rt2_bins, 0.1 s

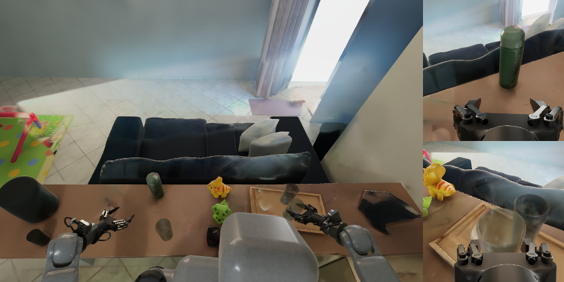R 398 -345 131, 61 46 -64, 60 -80 0, 67. L 290 466 163, 75 -27 -60, -34 -94 0, 89. Camera -48 57 1104, 66 3 -75, 8 -100 3

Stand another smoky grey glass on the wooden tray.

0 128 129 129 128 128 129 183 128 128 128 128 128 128 0
